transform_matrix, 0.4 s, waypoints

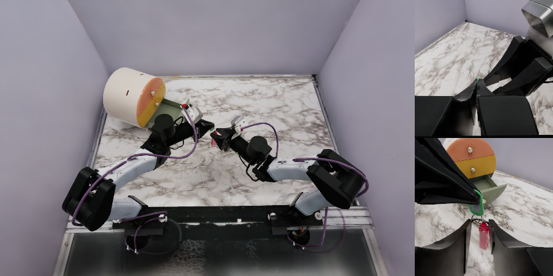R 289 2 194, 69 72 6, 72 -69 -4, 30. L 294 26 241, 48 -88 -3, -88 -48 1, 2. Camera -173 44 954, 50 -1 -87, -2 -100 0
right matrix: -0.014 0.723 0.690 0.289 -0.067 -0.689 0.721 0.002 0.998 -0.036 0.058 0.194; gripper: 0.030
left matrix: 0.024 -0.878 0.478 0.294 -0.017 -0.478 -0.878 0.026 1.000 0.013 -0.026 0.241; gripper: 0.002

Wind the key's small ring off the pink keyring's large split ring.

right matrix: -0.167 0.778 0.606 0.282 0.053 -0.606 0.793 0.002 0.984 0.165 0.060 0.196; gripper: 0.020
left matrix: 0.011 -0.895 0.446 0.294 -0.006 -0.446 -0.895 0.023 1.000 0.007 -0.010 0.251; gripper: 0.000
